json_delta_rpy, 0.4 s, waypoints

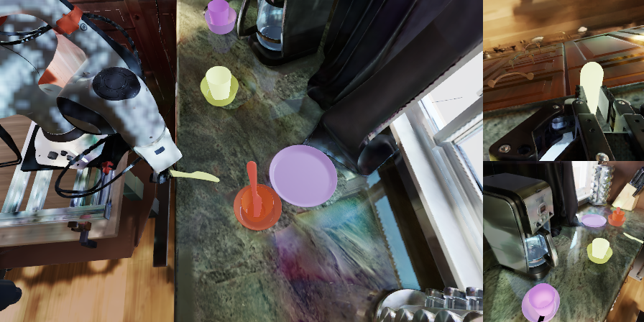R 286 -160 14, 0 -1 -100, 18 98 -1, 20. Camera 463 -475 676, 3 45 -89, 100 -7 0

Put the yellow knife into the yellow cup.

{"arm": {"position": {"x": 46.4, "y": 108.2, "z": 109.7}, "rotation": {"roll": 3.9, "pitch": 20.1, "yaw": -14.0}, "grip": 0.05}}
